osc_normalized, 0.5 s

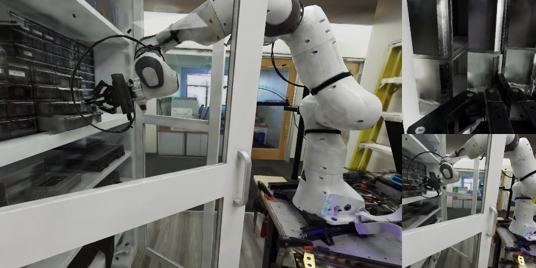R 835 -91 90, 96 9 -27, 27 2 96, 8. Camera 375 579 126, 4 -98 -20, -100 -6 5

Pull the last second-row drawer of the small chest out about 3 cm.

[-0.002, -0.003, -0.003, 0.006, 0.005, -0.008, 0.27]
